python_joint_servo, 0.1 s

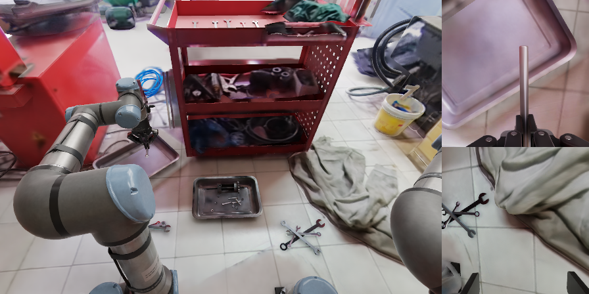R joints -143 -99 -87 -103 103 -56, 223 -717 271, 0 38 -93, 0 -93 -38, 88. L joints -78 -103 -88 -79 90 2, 594 289 234, -1 0 -100, 17 -99 0, 9. Camera -106 -15 959, 69 -3 -73, -3 -100 1
right.servo_j([-2.498, -1.720, -1.517, -1.793, 1.803, -0.969])
right.gripper.move(0.088)
left.servo_j([-1.366, -1.797, -1.542, -1.380, 1.573, 0.034])
left.gripper.move(0.009)

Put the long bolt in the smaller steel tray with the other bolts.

left.servo_j([-1.565, -1.773, -1.746, -1.199, 1.571, -0.166])
left.gripper.move(0.000)
